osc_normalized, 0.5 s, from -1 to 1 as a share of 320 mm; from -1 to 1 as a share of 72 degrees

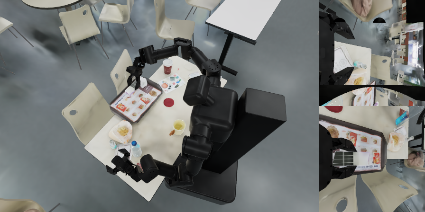R 571 -243 94, 14 44 -89, 95 -30 0, 57. L 480 336 114, 78 -24 -59, -27 -96 2, 108. Camera 92 585 1312, 15 -50 -85, -96 -29 0

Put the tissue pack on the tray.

[-0.001, -0.001, -0.083, 0.000, 0.000, 0.000, 0.13, 0.000, 0.000, 0.000, 0.000, 0.000, 0.000, -1.00]
